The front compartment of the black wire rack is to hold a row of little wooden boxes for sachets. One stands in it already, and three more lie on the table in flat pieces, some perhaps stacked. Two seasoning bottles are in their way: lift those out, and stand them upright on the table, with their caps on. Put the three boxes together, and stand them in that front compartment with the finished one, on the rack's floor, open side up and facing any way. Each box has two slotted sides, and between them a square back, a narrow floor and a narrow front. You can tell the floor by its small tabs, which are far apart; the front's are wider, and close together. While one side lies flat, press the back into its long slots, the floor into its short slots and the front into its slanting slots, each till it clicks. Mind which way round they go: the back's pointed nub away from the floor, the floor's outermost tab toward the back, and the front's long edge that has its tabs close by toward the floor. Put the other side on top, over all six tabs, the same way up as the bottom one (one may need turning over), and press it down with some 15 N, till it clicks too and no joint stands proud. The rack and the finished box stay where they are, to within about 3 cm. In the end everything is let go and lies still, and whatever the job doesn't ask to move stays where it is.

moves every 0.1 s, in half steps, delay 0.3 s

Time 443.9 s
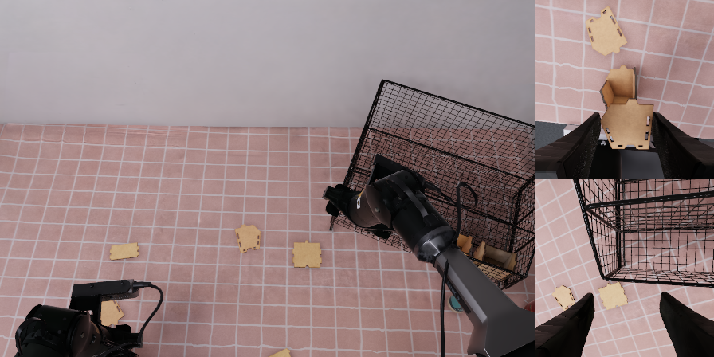C562 R541698337490596526591519462064 L434710279498600501599502511051

L508512501
L508512499
L508512499
L508512499
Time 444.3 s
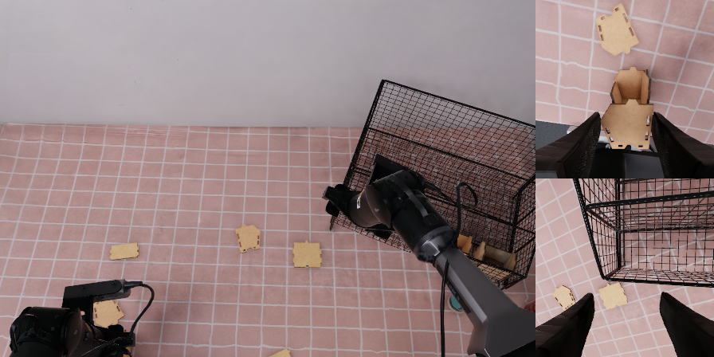C562 R541698337490596526591519462064 L432712280498600501599502514051

L506508499
L504504498
hold
hold
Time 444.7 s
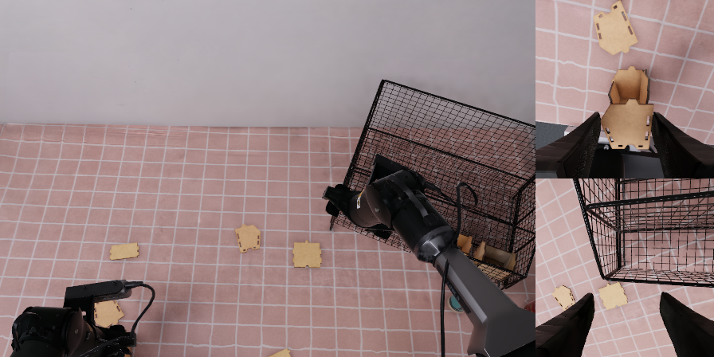C562 R541698337490596526591519462064 L433713280499600500599501514051

hold
L500502504
L499502510
L498504518500502500490
L497504526
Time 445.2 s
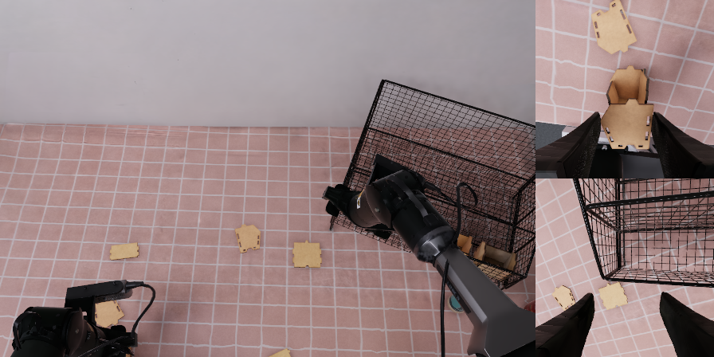C562 R541698337490596526591519462064 L433713280500600500599500514051

L497504528
L499504526504502500490
L500506518
L500506514
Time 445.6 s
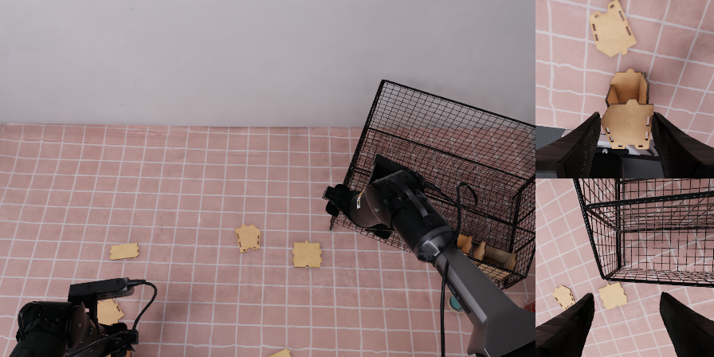C562 R541698337490596526591519462064 L433715282499600498599501513051

L501504508
L500504504
hold
hold
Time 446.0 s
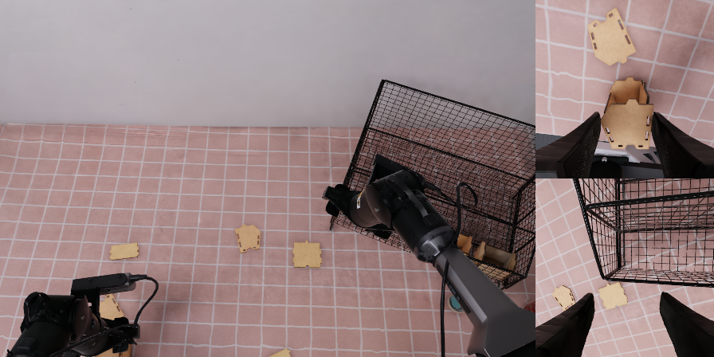C562 R541698337490596526591519462064 L433717284499600499599501513051

hold
hold
L500502500
hold
